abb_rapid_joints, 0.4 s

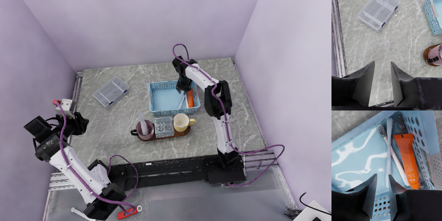R joints 21 131 112 -62 11 47, 436 -148 71, 23 -11 -97, -45 -89 -1, 23. L joints 43 44 55 -57 47 35, 207 347 261, 85 -21 -48, -23 -97 2, 34. Camera -148 -1 940, 47 -3 -88, -10 -100 -2
T_ROB_R: MoveAbsJ [20.8,130.6,112.5,-62.0,10.8,46.7], vmax, fine, tool0;
T_ROB_R: g_MoveTo 23.1;
T_ROB_L: MoveAbsJ [42.7,43.7,55.5,-57.1,46.6,35.1], vmax, fine, tool0;
T_ROB_L: g_MoveTo 33.7;

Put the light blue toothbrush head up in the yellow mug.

T_ROB_R: MoveAbsJ [20.1,132.3,107.5,-54.9,10.9,46.0], vmax, fine, tool0;
T_ROB_R: g_MoveTo 22.2;
T_ROB_L: g_MoveTo 34.0;
